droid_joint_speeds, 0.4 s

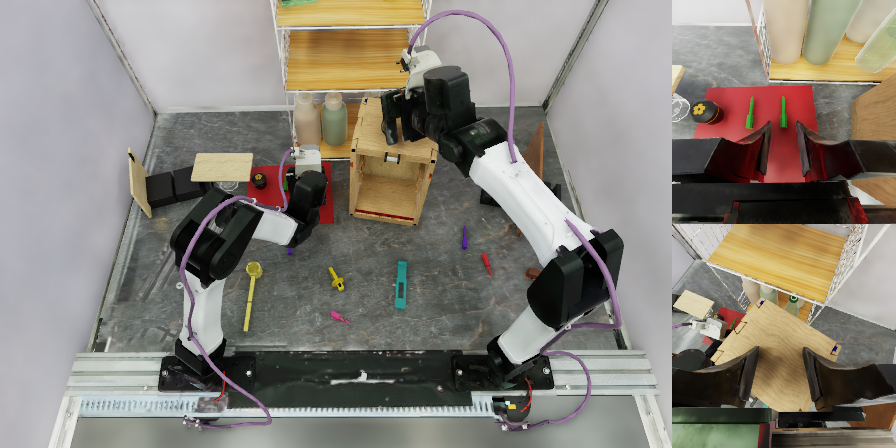R joints 25 94 91 -25 2 0, 436 -99 289, 82 36 -45, 40 -92 0, 70. L joints -34 116 54 37 -34 -13, 457 108 39, 94 6 -35, 6 -100 -2, 36. Camera -189 12 955, 50 2 -87, 0 -100 -3

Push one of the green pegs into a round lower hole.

[0.00, 0.00, 0.00, 0.00, 0.00, 0.00, 0.16, 0.02, 0.11, 0.02, 0.09, 0.02, -0.02, 0.56]
